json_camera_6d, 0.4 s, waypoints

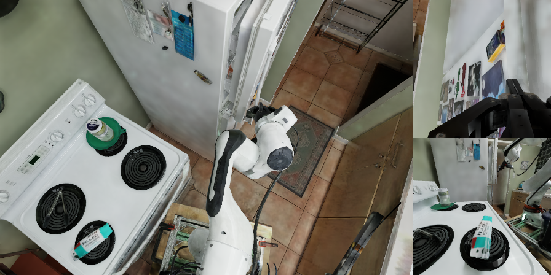R 212 -126 856, 5 -54 84, -100 -2 5, 0. Camera 1159, 0 -35 -94
{"arm": {"position": [0.212, -0.126, 0.856], "rotation": [0.006, 0.839, 0.544, -0.999, -0.024, 0.049], "gripper": 0.000}}

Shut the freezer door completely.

{"arm": {"position": [0.183, -0.145, 0.855], "rotation": [-0.034, 0.833, 0.553, -0.998, -0.056, 0.022], "gripper": 0.000}}
